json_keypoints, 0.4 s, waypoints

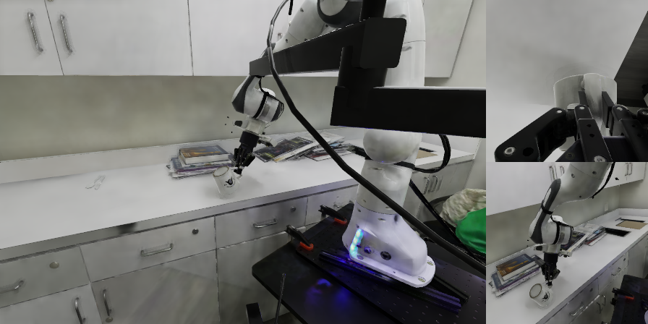R 511 78 103, 4 41 -91, -98 18 4, 18. Camera -173 636 466, 71 -61 -34, -65 -76 0
{"arm": {"points": [506.0, 27.9, 212.5, 530.0, 74.1, 102.7, 492.4, 81.2, 104.1]}}

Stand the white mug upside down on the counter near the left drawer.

{"arm": {"points": [502.6, -15.8, 136.0, 527.9, 69.9, 55.2, 507.8, 73.4, 55.2]}}
